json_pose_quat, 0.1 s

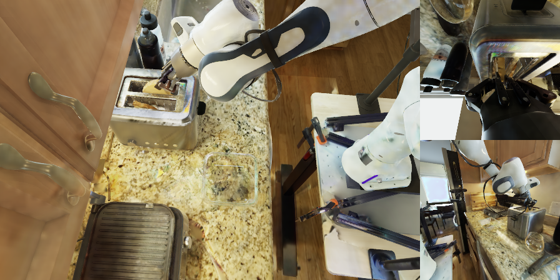R 684 -88 209, 65 -1 -76, 1 100 0, 13. Camera 494 400 828, 4 -46 -89, -100 -9 0
{"arm": {"position": [0.684, -0.088, 0.209], "rotation": [0.344, 0.004, 0.939, -0.001], "gripper": 0.013}}

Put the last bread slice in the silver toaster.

{"arm": {"position": [0.682, -0.088, 0.209], "rotation": [0.341, 0.005, 0.940, 0.000], "gripper": 0.024}}
